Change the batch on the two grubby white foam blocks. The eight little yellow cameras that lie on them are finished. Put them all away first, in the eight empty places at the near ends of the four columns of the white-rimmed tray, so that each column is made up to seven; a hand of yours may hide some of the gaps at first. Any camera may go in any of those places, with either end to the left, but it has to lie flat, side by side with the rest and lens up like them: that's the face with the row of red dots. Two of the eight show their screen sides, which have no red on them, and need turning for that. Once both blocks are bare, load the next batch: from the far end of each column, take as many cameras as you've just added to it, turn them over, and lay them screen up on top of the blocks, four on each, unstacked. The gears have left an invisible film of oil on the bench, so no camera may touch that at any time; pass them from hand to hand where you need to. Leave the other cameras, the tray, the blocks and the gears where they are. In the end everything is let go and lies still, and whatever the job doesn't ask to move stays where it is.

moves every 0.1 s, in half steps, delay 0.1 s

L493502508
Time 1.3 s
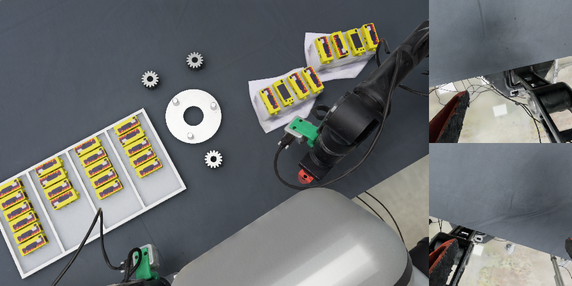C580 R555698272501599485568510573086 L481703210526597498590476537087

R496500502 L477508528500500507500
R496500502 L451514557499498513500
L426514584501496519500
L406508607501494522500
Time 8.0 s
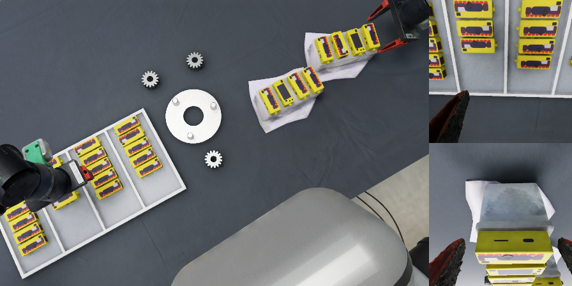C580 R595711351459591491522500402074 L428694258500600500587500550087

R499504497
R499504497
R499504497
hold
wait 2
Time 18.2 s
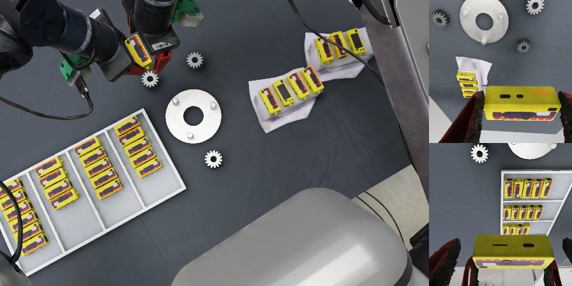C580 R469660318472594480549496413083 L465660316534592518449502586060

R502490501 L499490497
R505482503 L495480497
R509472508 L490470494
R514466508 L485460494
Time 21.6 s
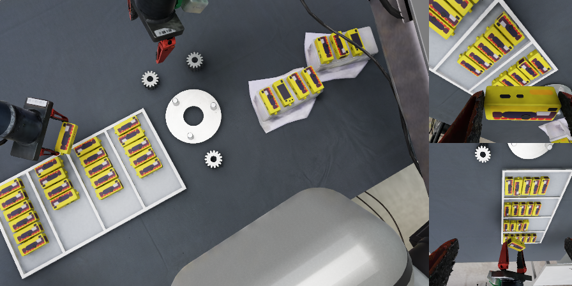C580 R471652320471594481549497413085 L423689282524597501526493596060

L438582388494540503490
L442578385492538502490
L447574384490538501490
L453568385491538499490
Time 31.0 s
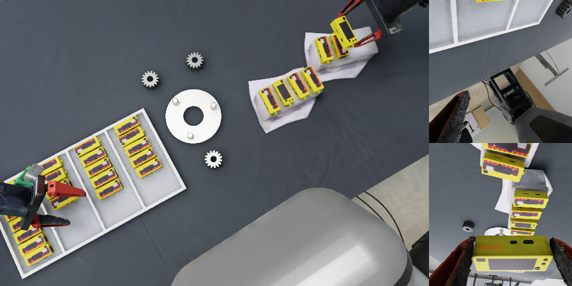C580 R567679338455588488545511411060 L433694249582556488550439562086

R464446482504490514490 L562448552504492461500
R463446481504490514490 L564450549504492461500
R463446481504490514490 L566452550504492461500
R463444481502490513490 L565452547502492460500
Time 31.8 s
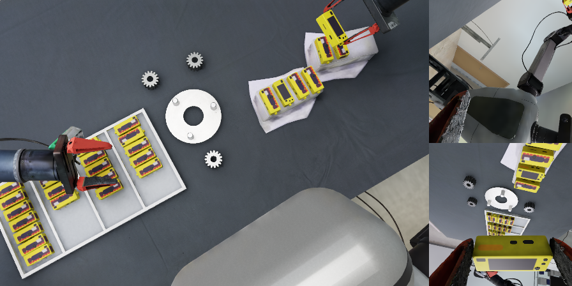C580 R555660330443580483553520417060 L456673269600506503503421561086

R461446480504490514490 L566452545502494460500
R461446480504490514490 L569450544502494460500
R459444479504490514490 L570450543502494460500
R459444479504490514490 L570450543503494458500
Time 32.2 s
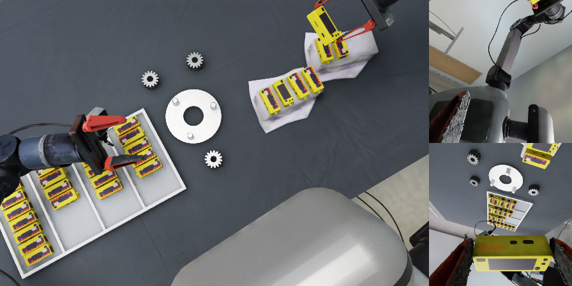C580 R549651327438576481555525420060 L466664278598482509480421558086

R459444479502490513490 L570450543503494458500
R459446479502488513490 L570450543502496460500
R468456484504490514490 L557460533502498464500
R476466489503492511490 L543472522502498469500
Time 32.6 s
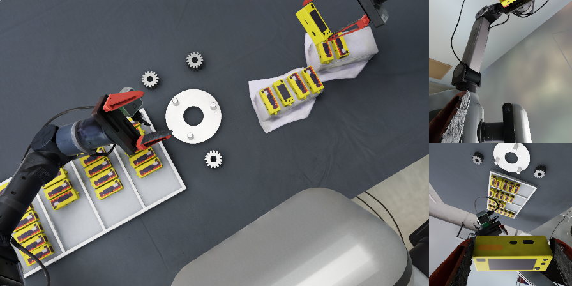C580 R541641323433570477559531425060 L478653288587453514454429553086

R489482496501496505490 L525488510501498482500
R494490499 L511498502500500493500
R496494500
R497494501
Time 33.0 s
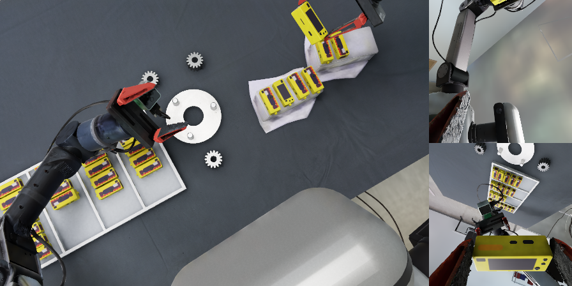C580 R539639322432569475560533427060 L483651290582445514446434552086

R497494501
R497494501
R497494501
R498496499
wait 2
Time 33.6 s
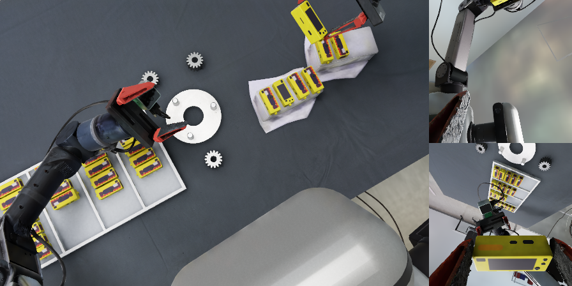C580 R539638322431568475559534427060 L482651290582444514446434552086

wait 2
R489502496501498503490
R455510486503488511490
R413520466504476521490
R376534442503468527490
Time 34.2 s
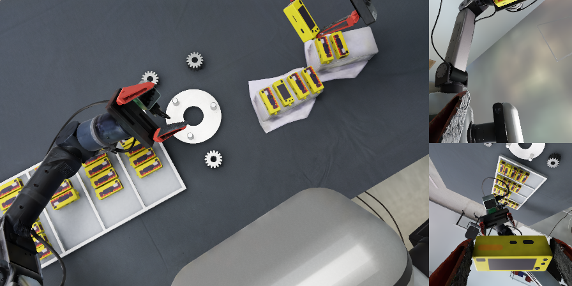C580 R533637321427564475560540431060 L482651290582444514446434552086

R358542422500466532490
R357548408498468536490
R368548401495472536490
R390542406493478533490
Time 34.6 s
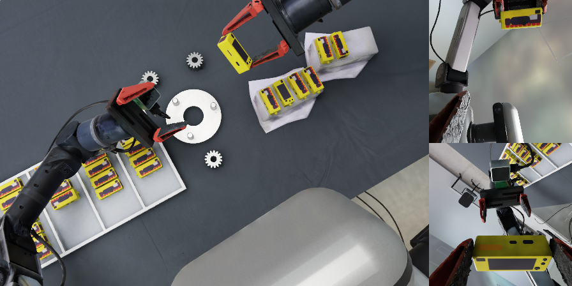C580 R507643309419545461559558444060 L482651290582444514446434552086

R417534420493484524490
R449524445495490513490
R479514472497496505490
R495506488
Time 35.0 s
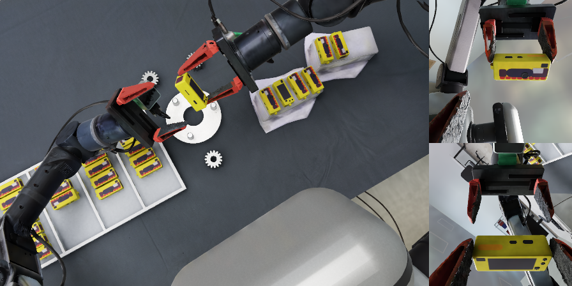C580 R492647296417531453555565447060 L482651290582444514446434552086

R502504497
R504504498
R503504499
R503504499
R503504499
R503504499
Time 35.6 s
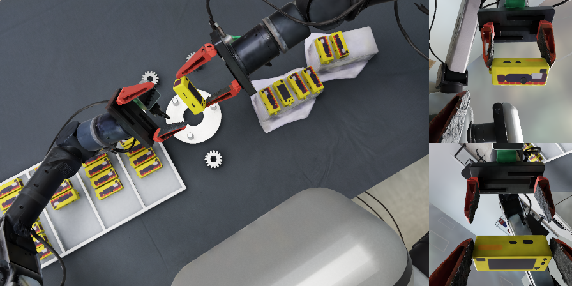C580 R492648295417530453554565447060 L482651290582444514446434552086

hold
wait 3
L518486506
L550462513498502496500
L562454513
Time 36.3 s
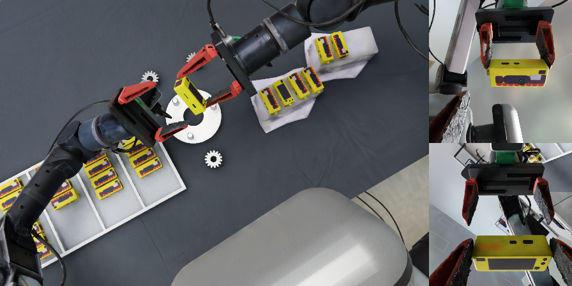C580 R492648295417530453554565447060 L484650291581444516445435553086

L544468504
L515484502
L501494503
L498494503
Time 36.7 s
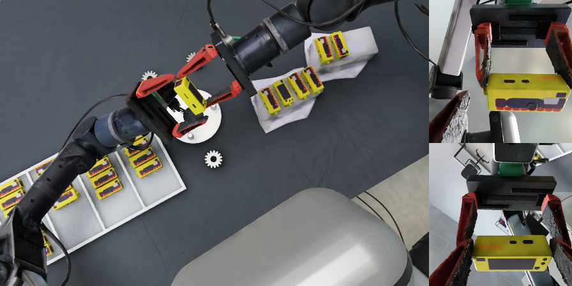C580 R492648295417530453554565447060 L491646292580442515445437554086

L498494503
L498496503
L499496502
hold
hold
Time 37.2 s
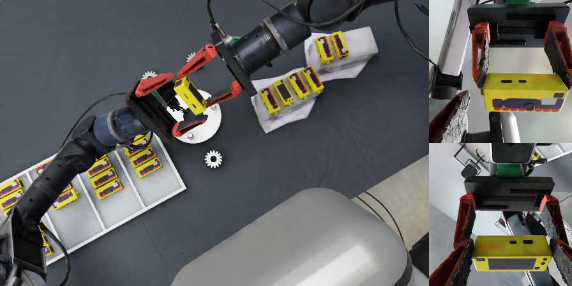C580 R492648295417530453554565447060 L491645292581443514445436554086

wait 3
L500500500501500498461
L500500500501500498461
L500502500500500500473
L500502500500500500488
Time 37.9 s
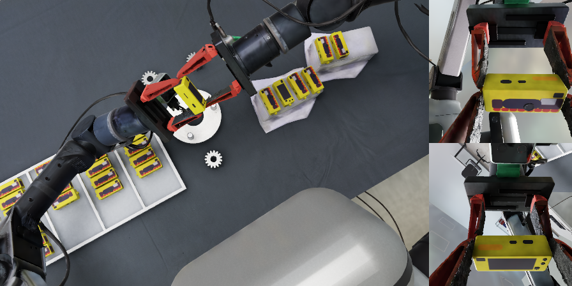C580 R492648295417530453554565446060 L491645292581443515445436554060

L500502500500500500488
L500502500500500500488
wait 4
R500500500500498500527
R500500500500500500527
R500498500500500500520
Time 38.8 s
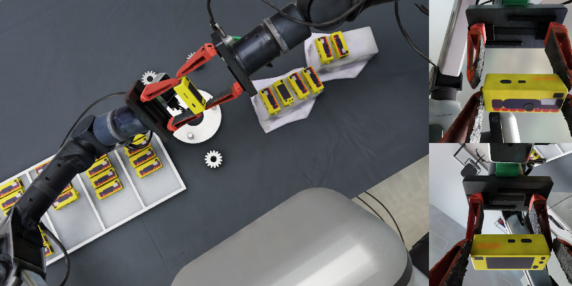C580 R492648295417530452554565447066 L491645292581443515445436554060

hold
R509492505 L493504496
R515490506 L485508494
R520488509499504497500 L479506492499502509490
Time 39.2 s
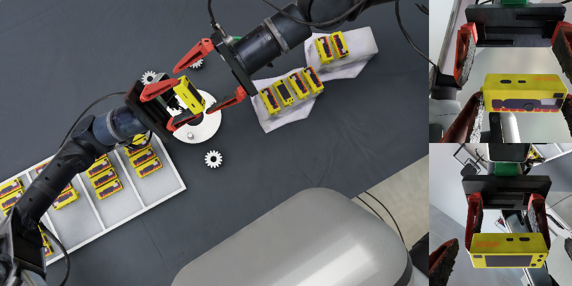C580 R492648295418530452555565447085 L491645292581443514445436553060

R521482508500506493500 L478502494499504518490
R518484506500504493500 L477498496501502519490
R519478507501506491500 L472480496503502527490
R526474508499510486500 L470474492501506538490
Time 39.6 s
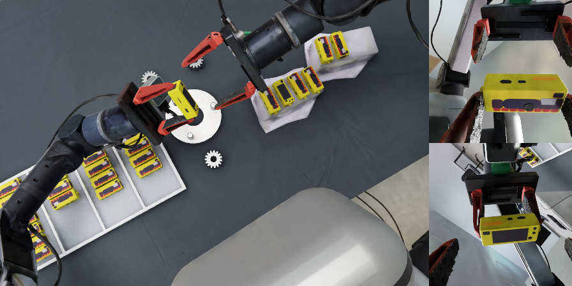C580 R496645297418533454556561444085 L488646290586451512453432556060

R529468510500510484500 L464464491503508543490
R529466510500512484500 L463460492505506542490
R521472508501510487500 L472466496506506538490
R516480505502508489500 L479474497504506533490
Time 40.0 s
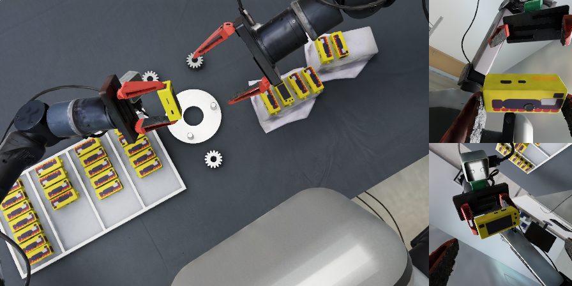C580 R501641298419542460558552438085 L483642289597475507476423559060

R508490502500504496500 L487484499503502518490
R503494499 L491490499503500506490
L496496500
L496498500
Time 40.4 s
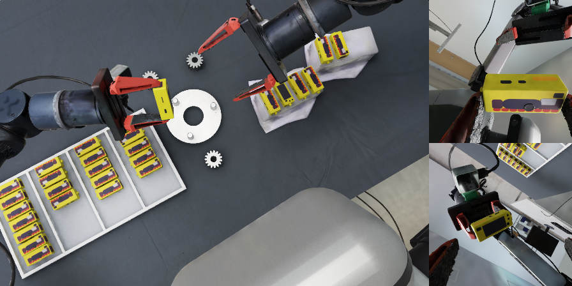C580 R502639299419545462558551436085 L482640288599486504486420558060

L496498500
L496498500
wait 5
L501504498
L501512491501502505490
L500526484500504512490
L497540473500506516490
L496554463501510522490
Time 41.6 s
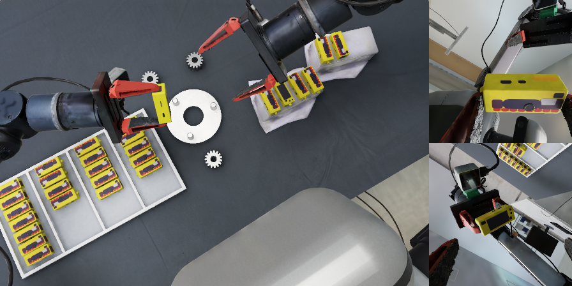C580 R502639299419545462558551436085 L481642287599490504490419558060

L494566455501512526490
L490578450502512529490
L483586446500512532490
L475598444500512537490
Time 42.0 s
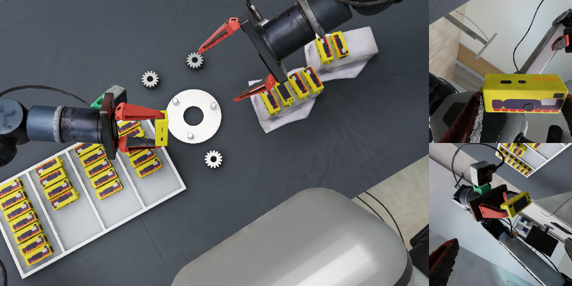C580 R502639299419545462558551436085 L479656279599513495513418556060

L465602441500512539490
L459606439499512541490
L450608439497510545490
L440608440498510547490
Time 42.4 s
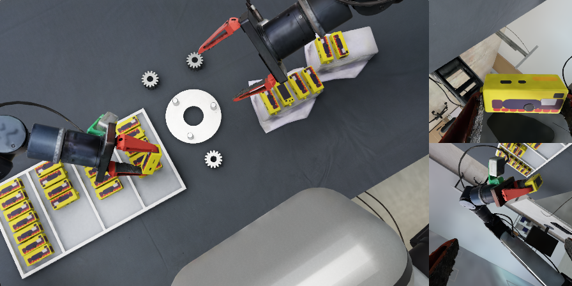C580 R502639299419545462558551436085 L472674270592538488538425553060

L432604442498508547490
L424600447500506548490
L419594448500506548490
L415584451499506546490
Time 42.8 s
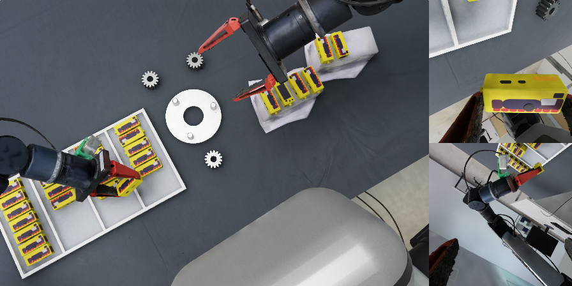C580 R502639299419545462558551436085 L456697259568571483568447550060

L414574457500504544490
L414566462502502545490
L417556464501500542490
L421548468501500538490
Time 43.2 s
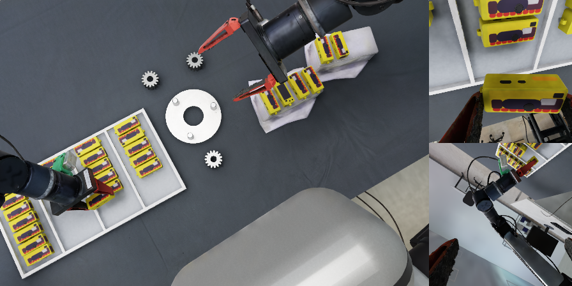C580 R502639299419545462558551436085 L437711252540590483583472549060

L428540472502500536490
L436530475503500532490
L448522479502500524490
L457518482501500519490
